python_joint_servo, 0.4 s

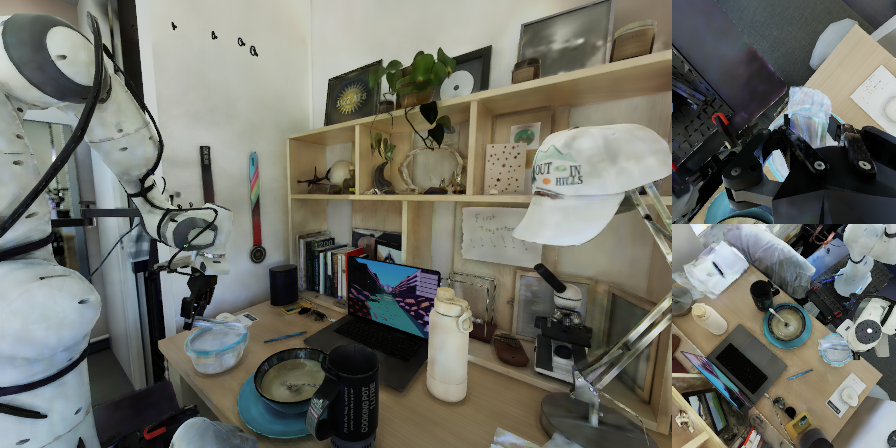R joints 22 -8 18 -154 24 138 60, 265 269 128, -24 12 -96, 65 75 -7, 53. Camera 95 -559 500, 65 75 -12, 75 -66 -1
arm.servo_j([0.380, -0.138, 0.312, -2.688, 0.419, 2.400, 1.051])
arm.gripper.move(0.053)

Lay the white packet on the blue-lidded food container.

arm.servo_j([0.379, -0.056, 0.325, -2.660, 0.379, 2.449, 1.110])
arm.gripper.move(0.013)
